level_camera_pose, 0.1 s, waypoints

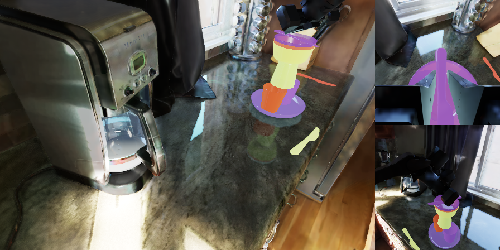R 314 172 708, -25 72 65, 92 -3 39, 17. Camera 427, 1 60 80, 100 -2 0
R578543427475572565592497539017

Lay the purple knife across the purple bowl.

R578541427475572565592497539020
